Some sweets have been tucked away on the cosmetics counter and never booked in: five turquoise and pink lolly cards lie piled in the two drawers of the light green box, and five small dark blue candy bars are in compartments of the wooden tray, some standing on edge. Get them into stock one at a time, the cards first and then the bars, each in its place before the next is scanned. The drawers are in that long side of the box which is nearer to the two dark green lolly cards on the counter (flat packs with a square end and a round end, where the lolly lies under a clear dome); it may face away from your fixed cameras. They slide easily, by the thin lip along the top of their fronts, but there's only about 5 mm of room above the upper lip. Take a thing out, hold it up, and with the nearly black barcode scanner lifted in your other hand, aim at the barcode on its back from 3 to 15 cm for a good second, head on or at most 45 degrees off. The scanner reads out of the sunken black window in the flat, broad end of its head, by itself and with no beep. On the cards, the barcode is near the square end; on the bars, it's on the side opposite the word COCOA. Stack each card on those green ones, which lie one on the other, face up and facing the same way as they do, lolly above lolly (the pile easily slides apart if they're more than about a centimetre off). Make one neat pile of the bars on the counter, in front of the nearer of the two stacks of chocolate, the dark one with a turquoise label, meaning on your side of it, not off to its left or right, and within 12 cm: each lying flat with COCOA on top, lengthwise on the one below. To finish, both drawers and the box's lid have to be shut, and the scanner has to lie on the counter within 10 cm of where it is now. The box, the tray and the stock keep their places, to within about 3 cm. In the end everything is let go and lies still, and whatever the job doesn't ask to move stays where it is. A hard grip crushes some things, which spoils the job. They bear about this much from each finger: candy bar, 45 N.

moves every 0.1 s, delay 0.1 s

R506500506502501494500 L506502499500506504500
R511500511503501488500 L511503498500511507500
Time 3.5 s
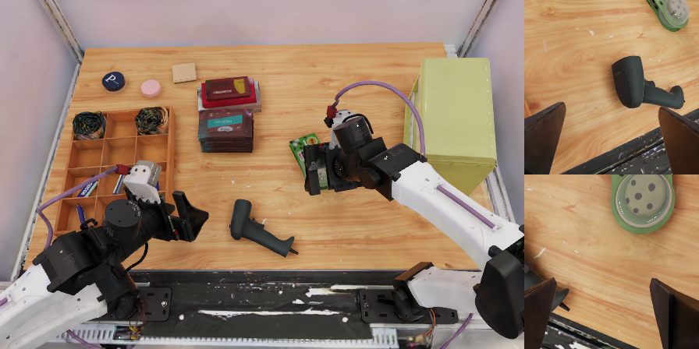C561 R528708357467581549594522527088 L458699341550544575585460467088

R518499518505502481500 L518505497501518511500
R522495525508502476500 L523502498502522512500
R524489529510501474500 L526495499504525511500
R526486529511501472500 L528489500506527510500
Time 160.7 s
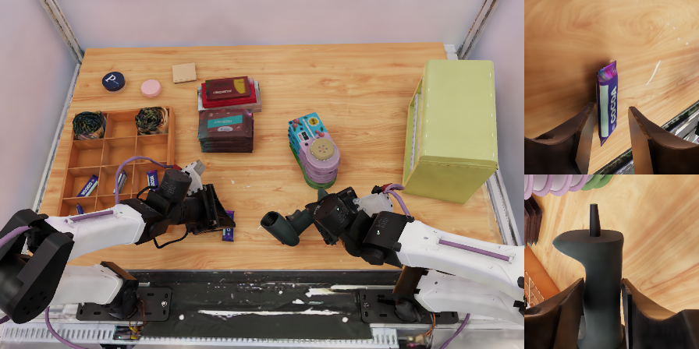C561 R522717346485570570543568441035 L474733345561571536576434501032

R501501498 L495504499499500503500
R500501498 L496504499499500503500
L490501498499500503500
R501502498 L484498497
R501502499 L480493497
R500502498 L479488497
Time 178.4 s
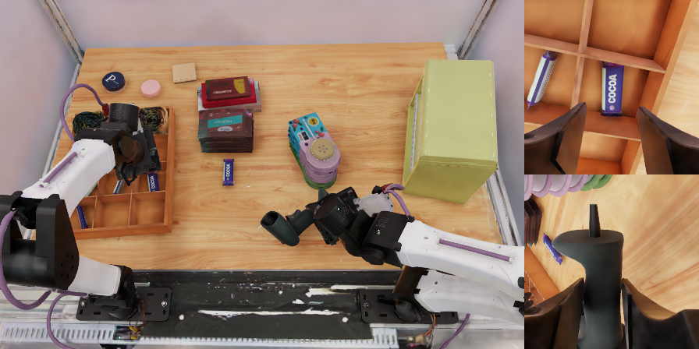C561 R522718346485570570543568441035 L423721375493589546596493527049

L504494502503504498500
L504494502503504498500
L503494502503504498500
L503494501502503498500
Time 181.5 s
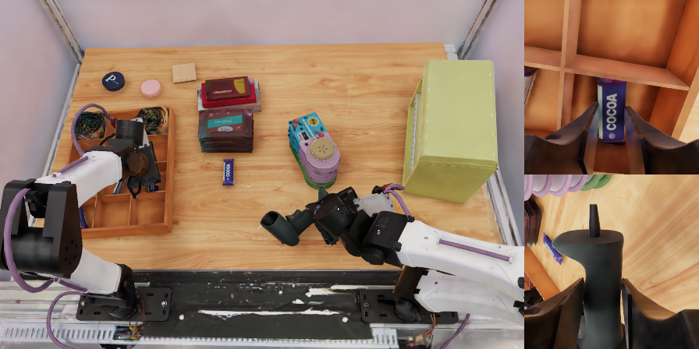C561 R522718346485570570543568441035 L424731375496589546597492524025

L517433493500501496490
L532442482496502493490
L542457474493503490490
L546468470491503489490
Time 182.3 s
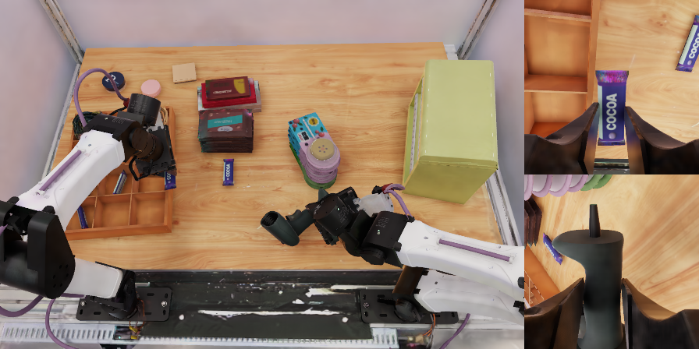C561 R522718346485570570543568441035 L442711368510592538597482519024

L539468481497500490490
L530471486498500492490
L530473485497500491490
L531474483496500491490
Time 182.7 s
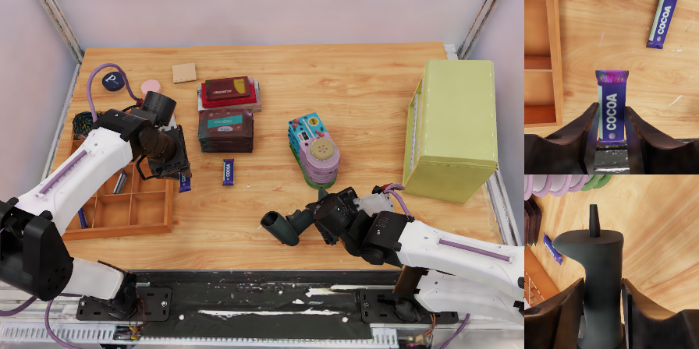C561 R522718346485570570543568441035 L452706364517592535596476517024

L540472481495501490490
L532476484497501492490
L531478485495500492490
L530480484494499492490
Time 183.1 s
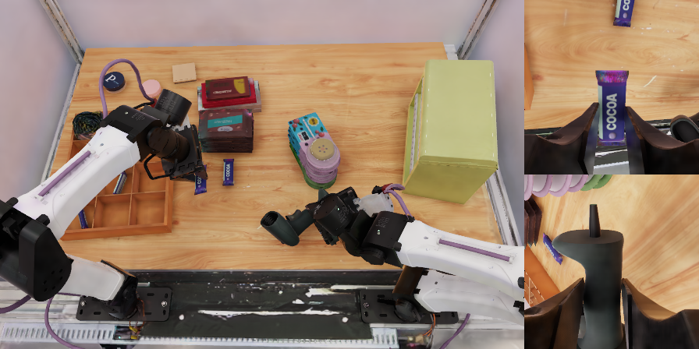C561 R522718346485570570543568441035 L462702360524592531594470516024

L534477484494500492490
L532478485495501492490
L526479487496500493490
L520481489496500494490
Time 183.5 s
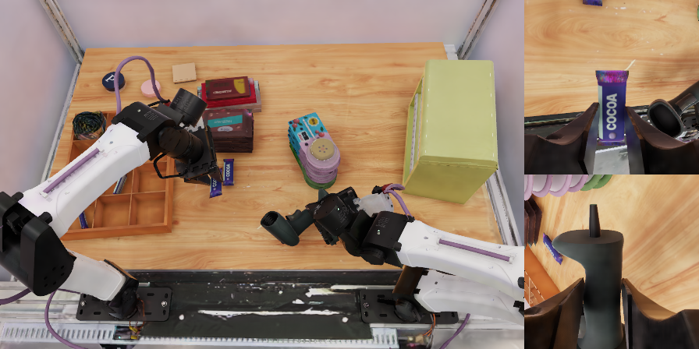C561 R522718346485570570543568441035 L471698356530591527592465516024

L518482490496500494490
L516483491497500495490
L513484492497500495490
L511485492498500496490
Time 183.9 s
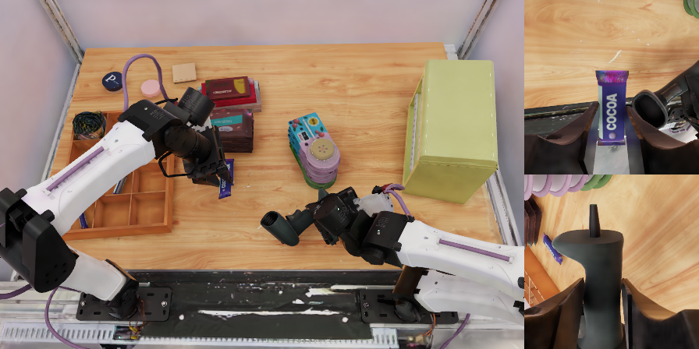C561 R522718346485570570543568441035 L476697354534591524591462517024

L511484493498501496490
L511484493498501496490
L511484494498501496490
L508486494499500497490
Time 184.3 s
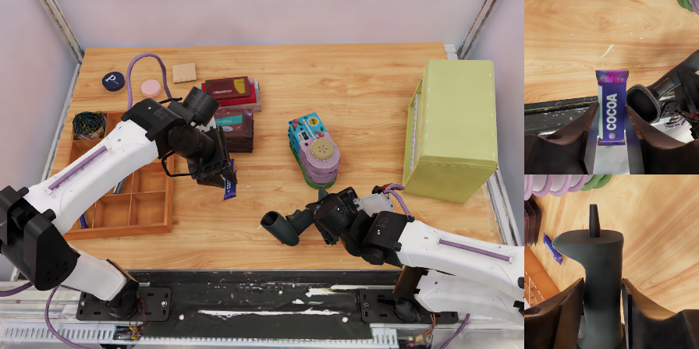C561 R522718346485570570543568441035 L479695353536591522590460517024

L505487495
L503488496
L502488497
L502488497
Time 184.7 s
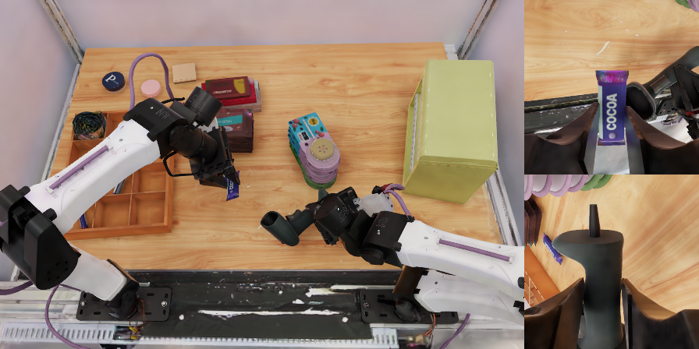C561 R522718346485570570543568441035 L480695353537591522590460517024

L502488497
L502489497
L501493497
L500496497
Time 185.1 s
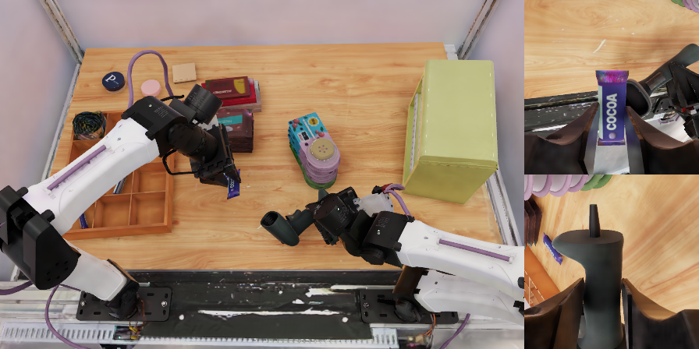C561 R522718346485570570543568441035 L480693352537590522589459517024

L499498498
L500498500
L500498500
L500498501
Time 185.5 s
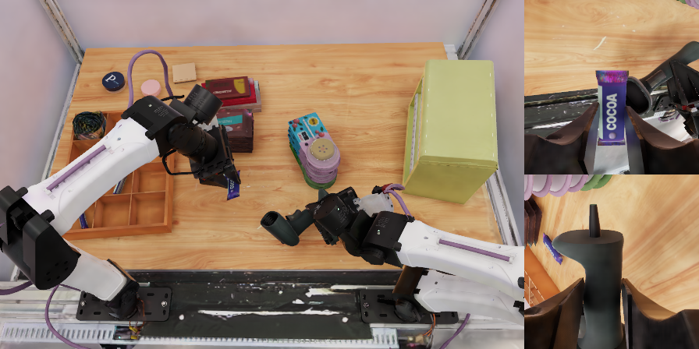C561 R522718346485570570543568441035 L480693352537590521589459518024

L500498501
L500498501
L500498501
L500498501
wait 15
L497511510503501504490
L494522521506502508490
L494524521506502509490
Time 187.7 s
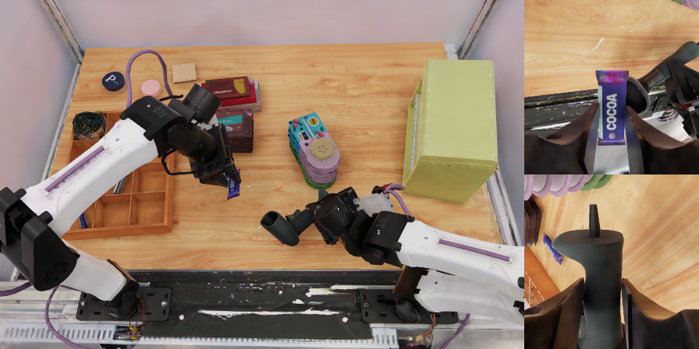C561 R522718346485570570543568441035 L481692353539589523589457516024

L491534527507502514490
L487541531507502517490
L484543532508502518490
L482547534509502519490
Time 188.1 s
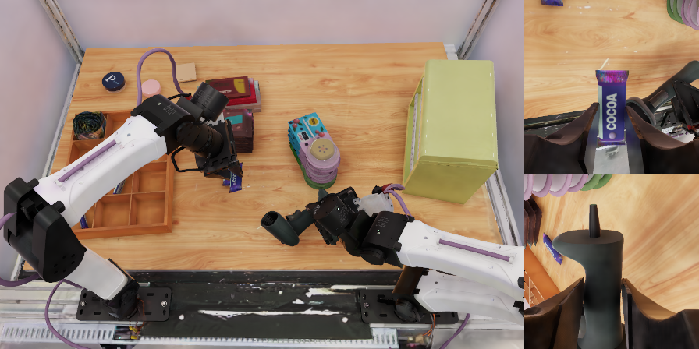C561 R522718346485570570543568441035 L481698361532590529593464510024

L480548536510502519490
L480546535509501519490
L479547537509501520490
L479547537510501521490
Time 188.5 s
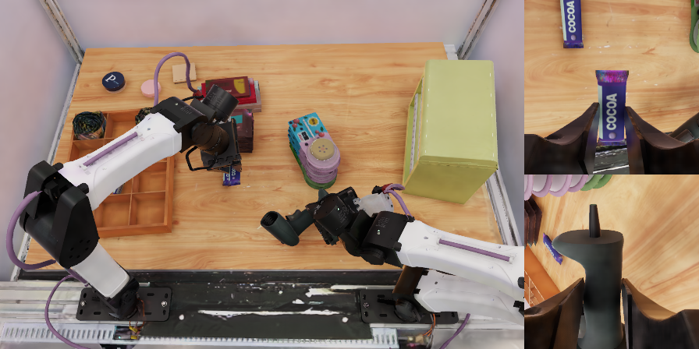C561 R522718346485570570543568441035 L479708370521591536597475506024

L479544534510501520490
L479542530509501518490
L480538525507501516490
L481534522506500514490
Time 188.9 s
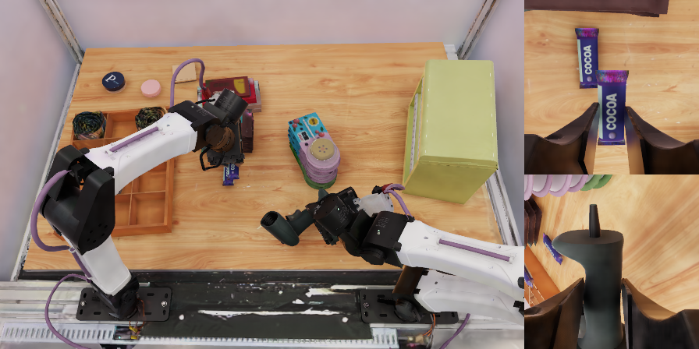C561 R522718346485570570543568441035 L477717379512589544599486502024

L482530517504500513490
L482529510502499511490
L483528505501499510490
L483527502500499509490
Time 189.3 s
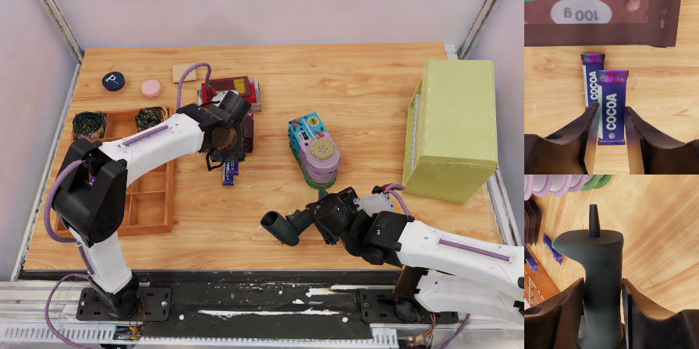C561 R522718346485570570543568441035 L476720383509587548600490500024

L484524500499498508490
L484521499499498508490
L484519499498498508490
L484519498498498508490
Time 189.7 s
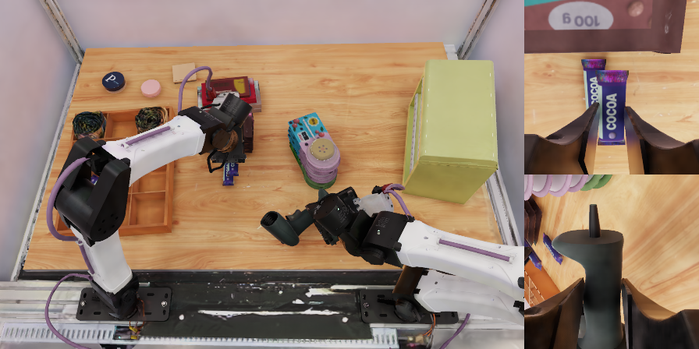C561 R522718346485570570543568441035 L476722384508587549600491500024

L484522497498498508490
L484524497498498507490
L485525497498499507490
L488522499499499505490
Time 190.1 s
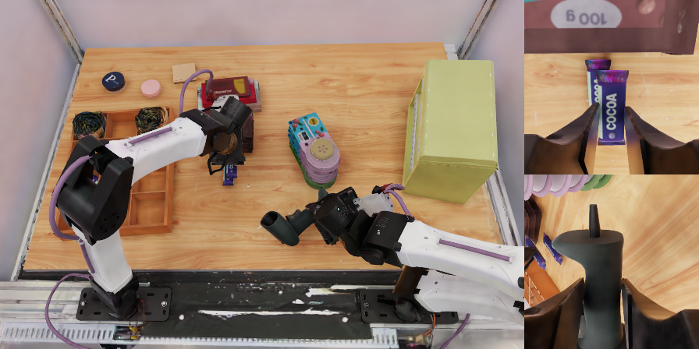C561 R522718346485570570543568441035 L475725383506588548600493501024

L490517500499499505490
L490514500499499505490
L490512499499499505490
L490510499499499505490
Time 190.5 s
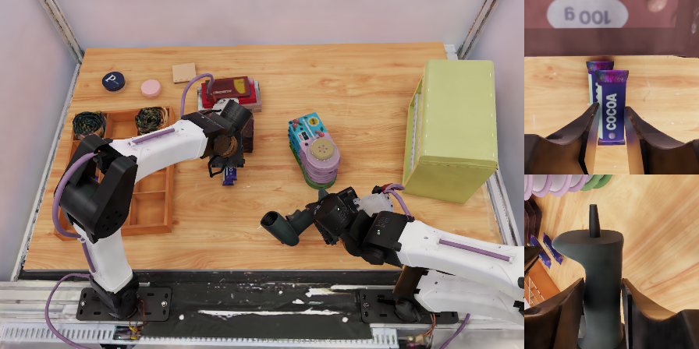C561 R522718346485570570543568441035 L475727383506588548600493500024

L490510499499499504490
L490510499499499504490
L491510498499499504490
L493507498499499503490
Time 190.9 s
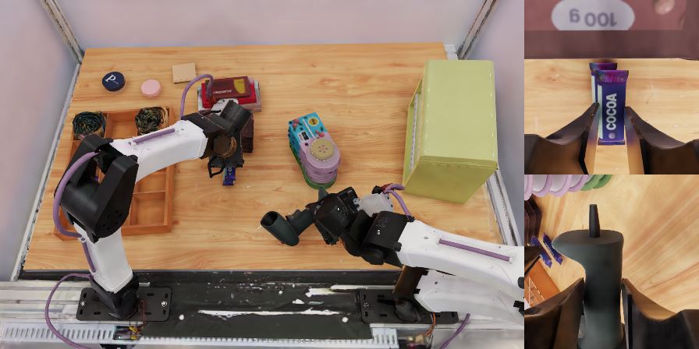C561 R522718346485570570543568441035 L473729383503588548600496501024

L497503499
hold
hold
hold
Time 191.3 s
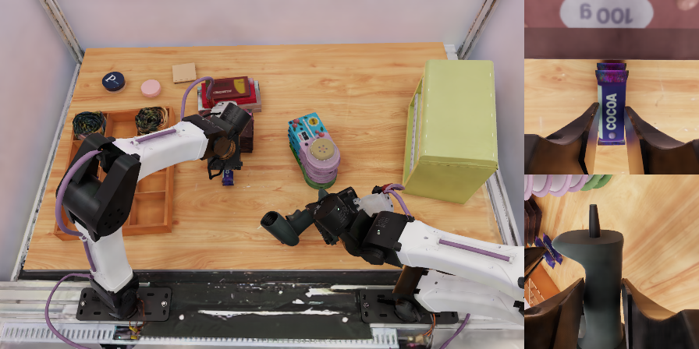C561 R522718346485570570543568441035 L472730383502588547600497502024

L500502500
L500504500
L500504500
L500503500
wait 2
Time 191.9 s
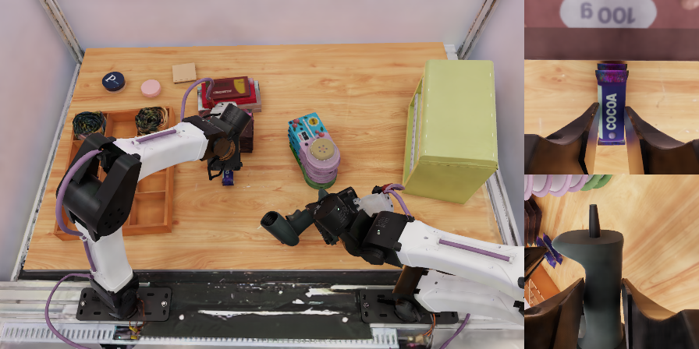C561 R522718346485570570543568441035 L472730383502588548600497502024

hold
hold
L501501499500500500527
L501500499500500500527
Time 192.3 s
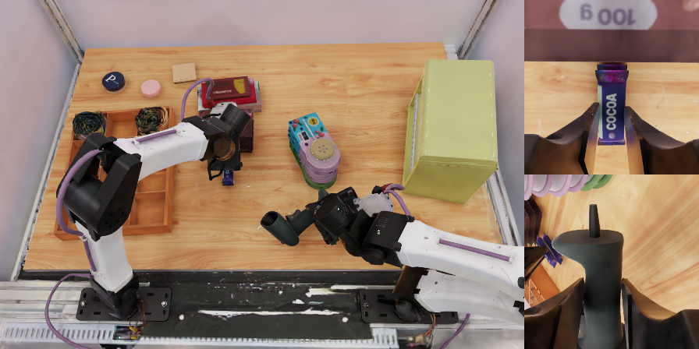C561 R522718346485570570543568441035 L472731383502588548600497502027

L501500499500500500522
hold
hold
hold
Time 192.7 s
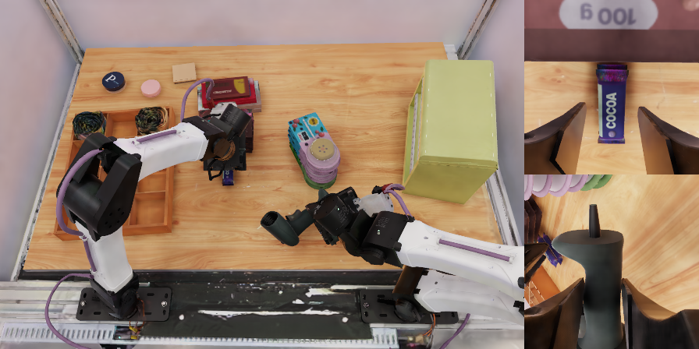C561 R522718346485570570543568441035 L472731383502588548600497502050

hold
L500489499
L500478499
L494467498500501501500
L489455499
L477453499502503499500
L465455497503503498500
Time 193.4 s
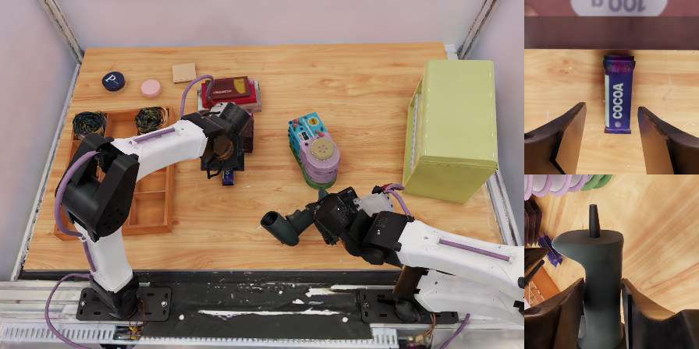C561 R522718346485570570543568441035 L469726382499589545600500501050

L457462495502504498500
L468477490500505499500
L470485486497507500490
L470487486497508499490
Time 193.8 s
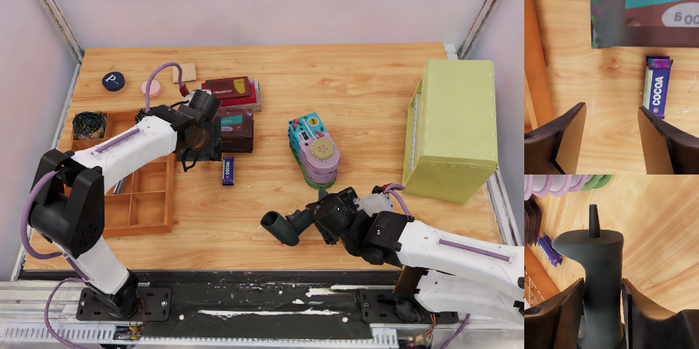C561 R522718346485570570543568441035 L457718382499587548600500501047

L462484485497508498493
L470483489499506498500
L472483490499508497500
L472487489498509497500
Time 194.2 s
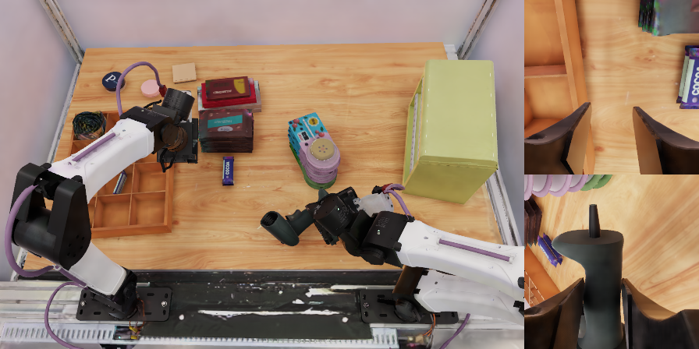C561 R522718346485570570543568441035 L445715381499588547600501499040

L464490486497510497500
L471490489498507498500
L473490489499509497500
L474492490499510497500
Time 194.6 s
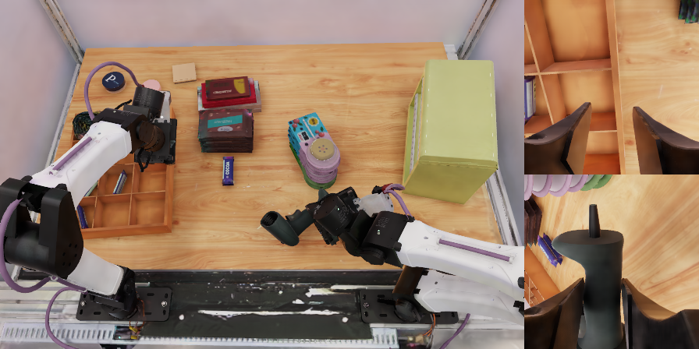C561 R522718346485570570543568441035 L433714379500589545600502496040

L466494487498511496500
L473492490499508497500
L475494490499510497500
L477496490499511496500
